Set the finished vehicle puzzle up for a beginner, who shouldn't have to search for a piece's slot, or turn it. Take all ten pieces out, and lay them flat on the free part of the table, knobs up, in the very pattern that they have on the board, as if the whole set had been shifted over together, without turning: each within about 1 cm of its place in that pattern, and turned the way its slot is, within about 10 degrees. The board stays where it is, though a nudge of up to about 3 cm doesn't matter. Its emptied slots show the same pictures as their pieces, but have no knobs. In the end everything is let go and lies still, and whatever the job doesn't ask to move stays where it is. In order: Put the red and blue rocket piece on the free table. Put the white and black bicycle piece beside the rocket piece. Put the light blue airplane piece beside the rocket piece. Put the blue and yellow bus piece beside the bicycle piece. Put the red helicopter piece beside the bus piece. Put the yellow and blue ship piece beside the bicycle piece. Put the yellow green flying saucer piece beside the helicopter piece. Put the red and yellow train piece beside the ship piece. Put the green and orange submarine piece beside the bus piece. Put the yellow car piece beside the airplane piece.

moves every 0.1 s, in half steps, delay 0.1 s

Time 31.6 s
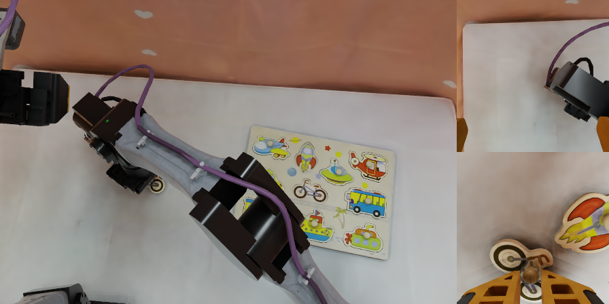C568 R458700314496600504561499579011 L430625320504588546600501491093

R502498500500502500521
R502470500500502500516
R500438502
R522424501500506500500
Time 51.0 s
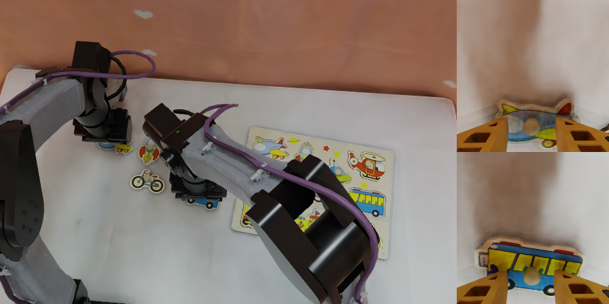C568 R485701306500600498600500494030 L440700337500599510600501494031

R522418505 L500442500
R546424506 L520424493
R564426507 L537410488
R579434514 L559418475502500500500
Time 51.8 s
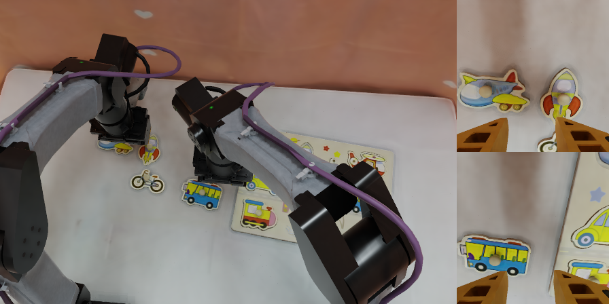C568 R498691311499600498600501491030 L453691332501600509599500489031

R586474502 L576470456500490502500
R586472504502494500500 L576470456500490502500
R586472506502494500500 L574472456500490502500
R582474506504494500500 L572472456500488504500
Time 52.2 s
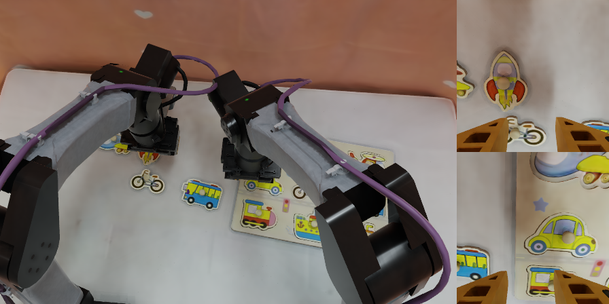C568 R510690312500600497600500490030 L467691326502600506599499488031

R582476506504492500500 L572472458500488504500
R580476506504492500500 L572472462500488504500
R581476508504492500500 L572472468500488504500
R581476510504494500500 L572478468500488506500
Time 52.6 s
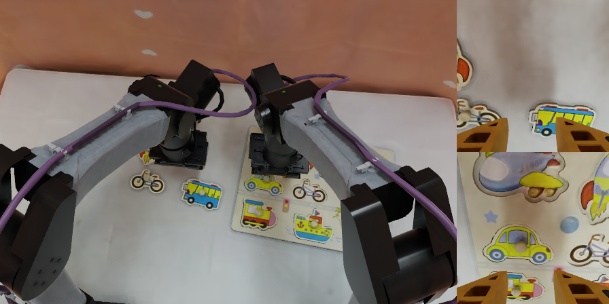C568 R521690314500600496599500490030 L480689319503600505599498489031

R581478508504492500500 L572488464498490506500
R580478506504492500500 L572492460496490508500
R580478504504492498500 L570490460496490508500
R580476504506492498500 L572488462496488508500
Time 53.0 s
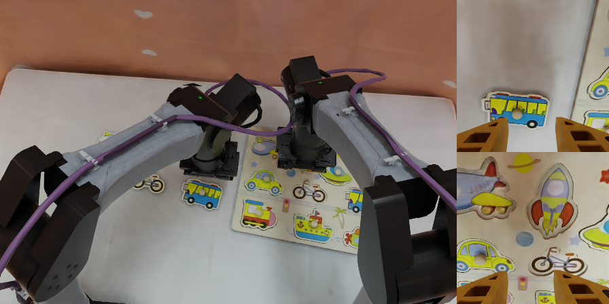C568 R533690317499600496599500489030 L493689314503600504599498489031

R580476504506492498500 L570488460496490506500
R580476504506492498500 L570490460496490506500
R580476506506494498500 L570490458496490508500
R581478508506494498500 L572490456496490506500
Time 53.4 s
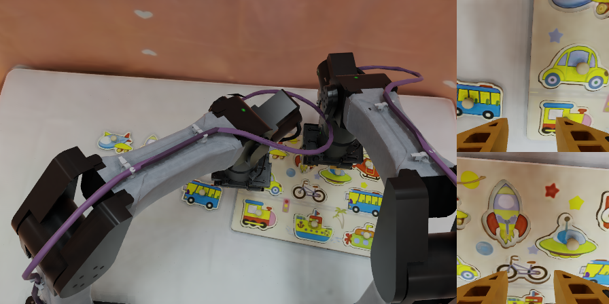C568 R544690318499600496599501489030 L506688309502600502599498489031

R581480510506492498500 L572490454496492506500
R581484514506492498500 L570492452494492508500
R579486518506492498500 L570492454494492508500
R577496522504492496500 L570496452494492508500
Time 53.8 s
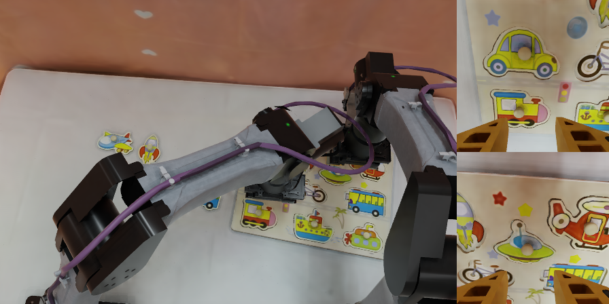C568 R556690319498600497599501489030 L520688303502600502599498490031

R575508520502492496500 L567498449494492508500
R565526517502492496500 L565504449494492508500
R555536515504494496500 L561508449494492508500
R541526516506494496500 L538506460494492508500
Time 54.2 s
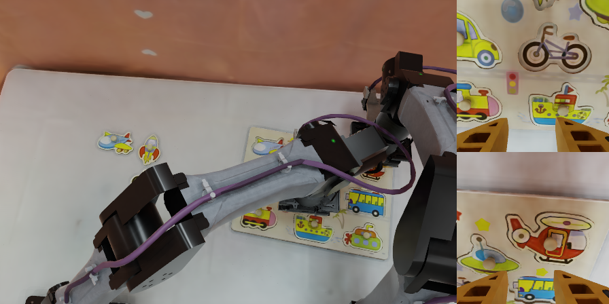C568 R565693320498600496599502489030 L534689298502600501599498490031

R529520513506494496500 L524516467494492508500
R520516505504496496500 L515520473494492508500
R516516501 L517524475496494506500
R516516495 L517522475496496506500
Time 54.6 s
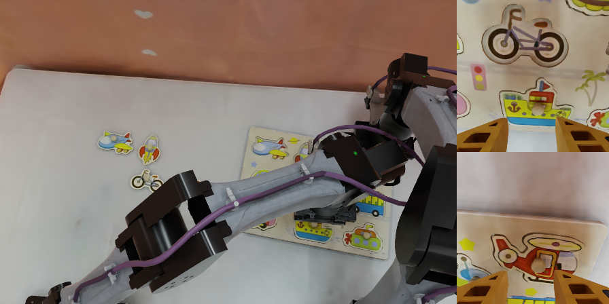C568 R567696323498600498600501491030 L539693295501600499600499492031

R516516493 L513518477498496504500
R516516493 L511514483
R516516495 L507514488
R516514493 L507516490
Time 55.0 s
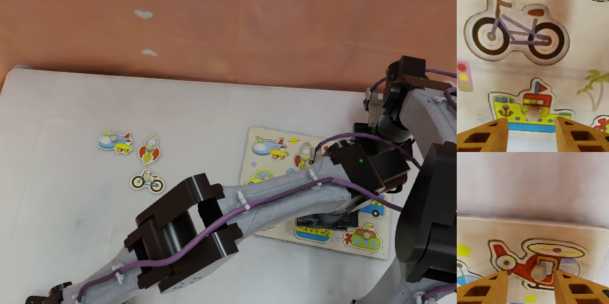C568 R567698323498600498600501491030 L540696293500600498600500492031

R516510493 L505522490
R516506493 L501528488
R516504493 L499530486
R516504493 L497524486498498506500
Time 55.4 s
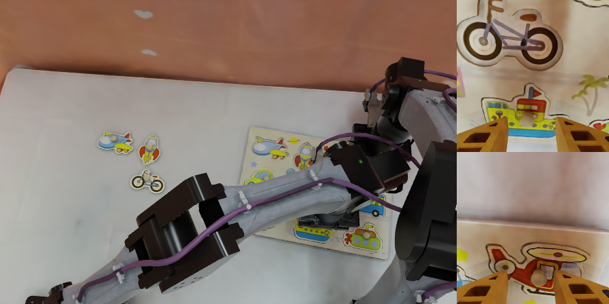C568 R567699323499600499600501491030 L541697293501600498600499492031

R516504493 L499516486
R514504493 L499512486
R510504495 L499510486
R504502498 L499510486
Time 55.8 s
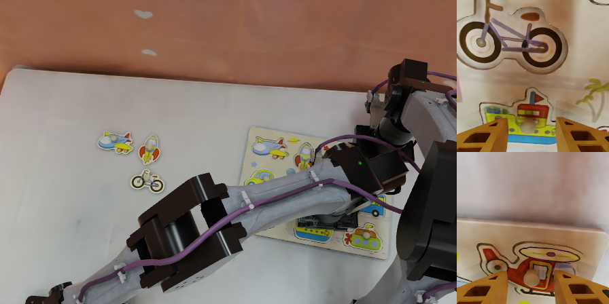C568 R569699322499600498600500491030 L541699293500600498600500493031

L499508488
L500506492
hold
hold
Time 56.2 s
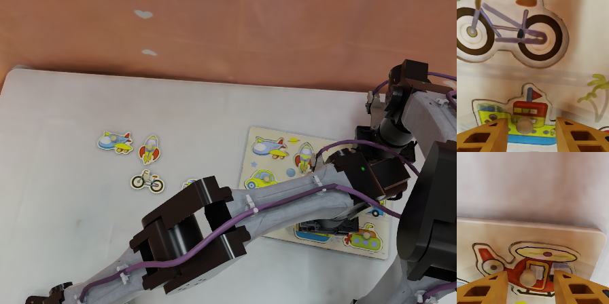C568 R569700322500600498600500492030 L541700291499600497600501493031

L498496502
L498496502
L498496502
L498496502
L498496502
L498496502
L498496502
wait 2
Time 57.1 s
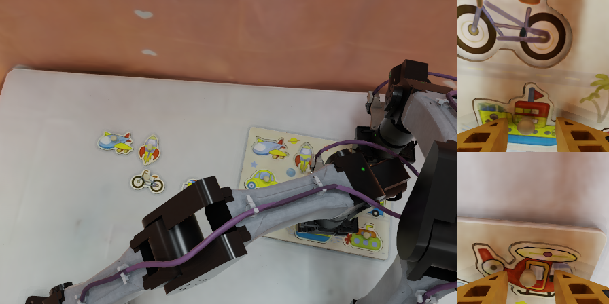C568 R569700322500600498600500492030 L541700291498600497600501493031

hold
hold
hold
hold
R500500500500500500469 L500500502502500500469
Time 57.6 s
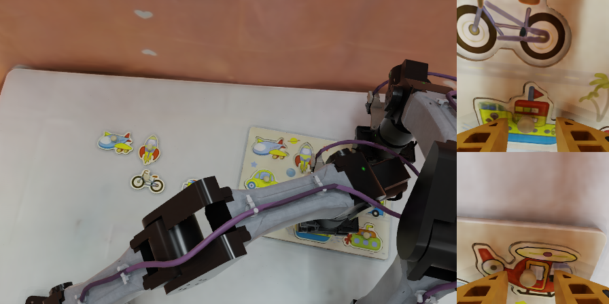C568 R569700322500600498600500492030 L541700291498600497600501493031

R500500500500500500469 L500500502502500500469
R500500500500500500489 L500500502502500498488
R500500500500500500490 L502500502502500498490
R500500500500500500490 L502500502502500498490
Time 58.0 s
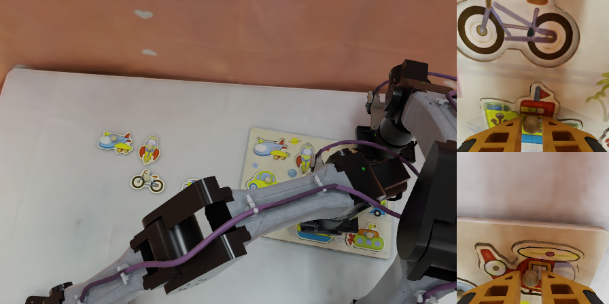C568 R569700322500600498600500492011 L541700291498600497600502493011

R500500500500500500490 L502500502502500498490
R500470500 L502470502
R500442500 L502442502
R480422501 L480426503
R462406502 L456420502
R436412501 L422432502
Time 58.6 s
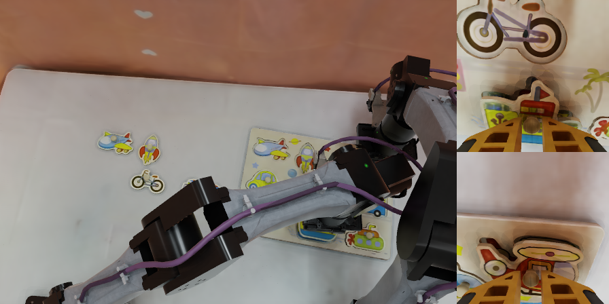C568 R569697322500600497600500492011 L541696291499600498600501493011

R414422500 L406440503
R404438501 L402452511
R406448501504504500490 L411464517
R410452503506506500490 L419474516504504492490
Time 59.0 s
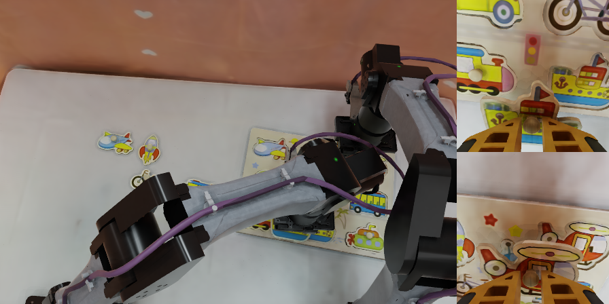C568 R556691323500600496600500495011 L526690290495600496600505495011

R410452505506508500490 L423478514504504492490
R408452509508508500490 L425478516505504490490
R408454509508508502490 L425478516505504490490
R408460507506510502490 L423480516505504490490
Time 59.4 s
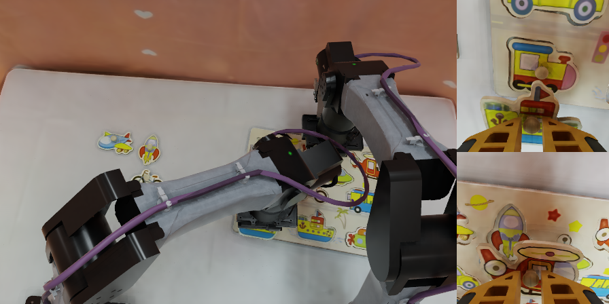C568 R542690323501600496600499496011 L511690291494600495600506495011

R410466505504510502490 L423480516505506490490
R406470505502510500490 L423484514505506490490
R406478503500508500490 L421484514506506492490
R408486499498508500490 L421486512506506492490
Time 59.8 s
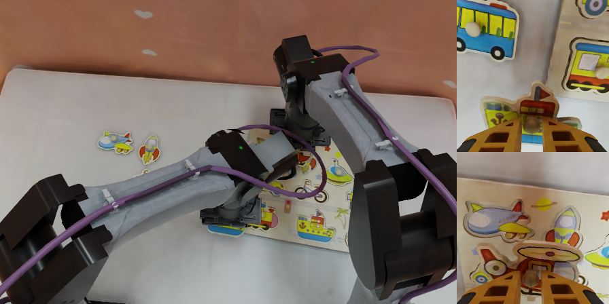C568 R527687325500600500600500495011 L497688292496600495600504496011

R410488497496508500490 L421486512506506492490
R410486497496508500490 L419490512506506494490
R408484499498508500490 L419490512506508494490
R410488497496508500490 L418496510506508494490
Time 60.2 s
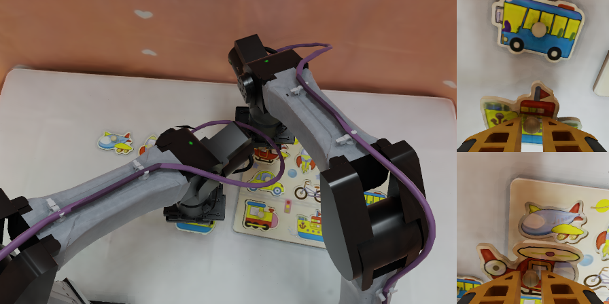C568 R512688326500600500600500495011 L483688293497600495600503497011

R410492495496508498490 L416498508506508494490
R412502494496508498490 L418508508506508496490
R417508492496506498490 L424514510506510496490
R445504489496506498490 L450512509506510496490
